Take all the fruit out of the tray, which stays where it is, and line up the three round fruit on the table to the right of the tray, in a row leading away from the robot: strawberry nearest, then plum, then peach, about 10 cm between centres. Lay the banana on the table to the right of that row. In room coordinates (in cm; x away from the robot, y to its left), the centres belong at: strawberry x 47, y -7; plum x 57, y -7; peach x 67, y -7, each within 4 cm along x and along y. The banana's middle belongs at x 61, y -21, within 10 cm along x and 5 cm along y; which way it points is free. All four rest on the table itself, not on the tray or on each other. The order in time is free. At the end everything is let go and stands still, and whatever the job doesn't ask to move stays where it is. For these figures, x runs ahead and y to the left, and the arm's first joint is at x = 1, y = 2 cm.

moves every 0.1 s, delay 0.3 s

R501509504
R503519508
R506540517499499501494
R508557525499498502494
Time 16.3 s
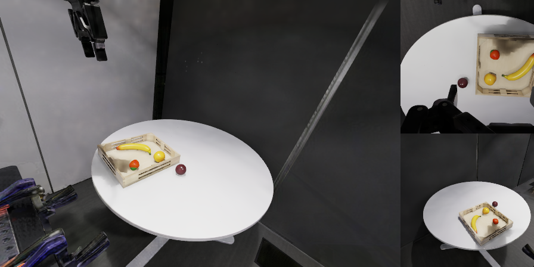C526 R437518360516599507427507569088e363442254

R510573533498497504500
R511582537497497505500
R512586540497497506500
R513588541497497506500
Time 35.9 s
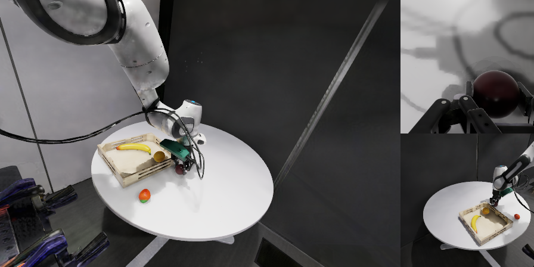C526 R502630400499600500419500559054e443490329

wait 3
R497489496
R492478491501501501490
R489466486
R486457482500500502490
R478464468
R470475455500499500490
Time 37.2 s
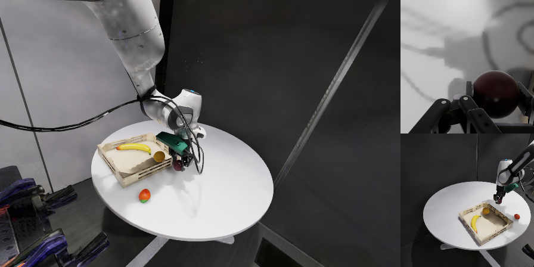C526 R498619391499600499419500559054e440477324

R488527484
R497522497
R502515503
R504510505
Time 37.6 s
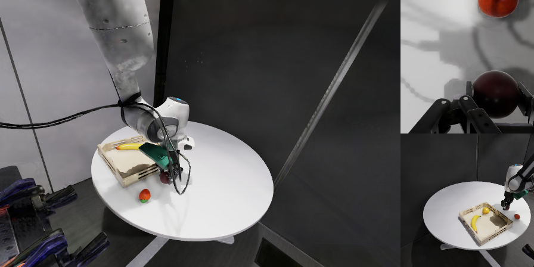C526 R487626375498600499420499560054e439472320

R505507505501498498490
R505506506501498498490
R505505506501498498490
R505505506
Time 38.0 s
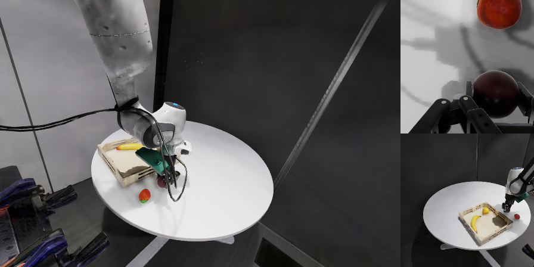C526 R486628374498600499420499560054e439473321

R505506505
R504505504
R503504503
R503502502
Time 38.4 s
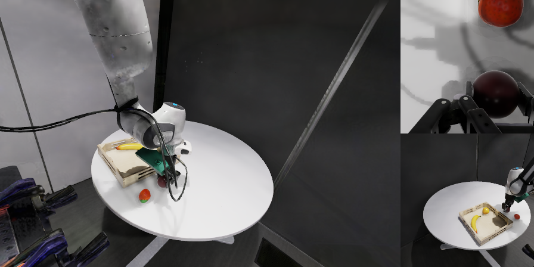C526 R486629375499600500419499559054e439474321

R502500501
hold
hold
hold
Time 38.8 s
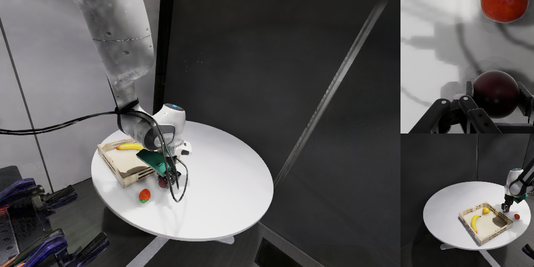C526 R487630376499600500419499558054e440475321

hold
hold
hold
hold
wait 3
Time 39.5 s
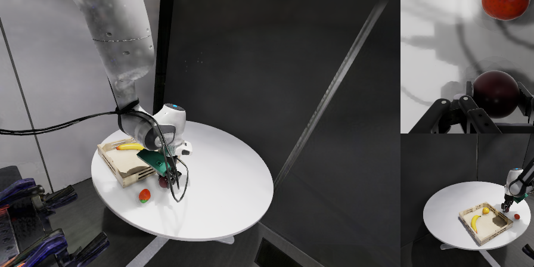C526 R487630376500600500419500559054e440475321

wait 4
R499499499499500500522
R499499499499500500522
R499499499499500500522
R499499499499500500515
